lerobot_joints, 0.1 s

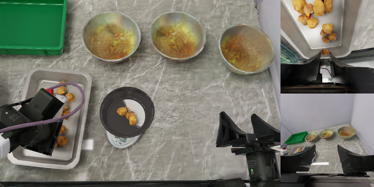R joints 7 0 32 -30 6 15, 175 -290 278, 100 2 4, 3 -97 -26, 82. L joints -36 71 44 -54 -3 -19, 150 195 66, 15 -4 -99, -28 -96 0, 31. Camera 3 -10 848, 37 -8 -93, -2 -100 8
{"right_j1.pos": 6.6, "right_j2.pos": 0.2, "right_j3.pos": 32.0, "right_j4.pos": -30.0, "right_j5.pos": 5.9, "right_j6.pos": 14.9, "right_grip.pos": 100, "left_j1.pos": -36.1, "left_j2.pos": 71.0, "left_j3.pos": 43.8, "left_j4.pos": -54.1, "left_j5.pos": -3.0, "left_j6.pos": -18.8, "left_grip.pos": 38}

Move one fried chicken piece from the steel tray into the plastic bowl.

{"right_j1.pos": 6.6, "right_j2.pos": 0.2, "right_j3.pos": 32.0, "right_j4.pos": -30.0, "right_j5.pos": 5.9, "right_j6.pos": 14.9, "right_grip.pos": 100, "left_j1.pos": -37.0, "left_j2.pos": 72.0, "left_j3.pos": 46.2, "left_j4.pos": -56.2, "left_j5.pos": -3.3, "left_j6.pos": -20.3, "left_grip.pos": 35}
